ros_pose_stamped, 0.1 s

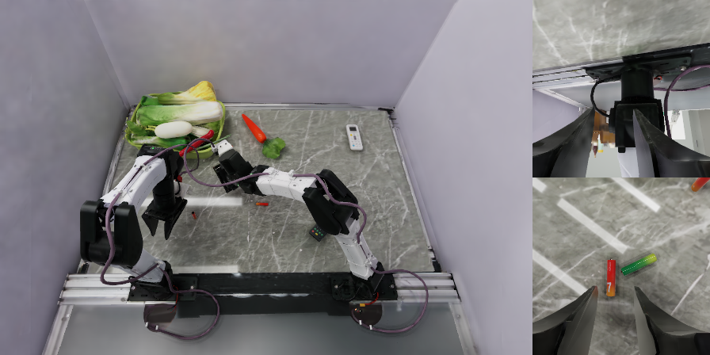R 369 129 48, 60 46 -66, 61 -79 1, 39. L 140 305 123, -34 10 -94, -27 -96 0, 41. Camera -181 20 953, 52 -3 -85, -1 -100 2
right_pose: {position: {x: 0.3692, y: 0.1288, z: 0.0478}, orientation: {x: -0.861, y: -0.296, z: -0.392, w: 0.132}}
right_gripper: {position: 0.0394}
left_pose: {position: {x: 0.1404, y: 0.3054, z: 0.1226}, orientation: {x: -0.974, y: 0.135, z: 0.178, w: 0.027}}
left_gripper: {position: 0.0405}

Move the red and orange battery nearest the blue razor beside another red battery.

right_pose: {position: {x: 0.3680, y: 0.1280, z: 0.0597}, orientation: {x: -0.866, y: -0.272, z: -0.401, w: 0.127}}
right_gripper: {position: 0.0395}
left_pose: {position: {x: 0.1416, y: 0.3061, z: 0.1206}, orientation: {x: -0.974, y: 0.136, z: 0.181, w: 0.028}}
left_gripper: {position: 0.0404}
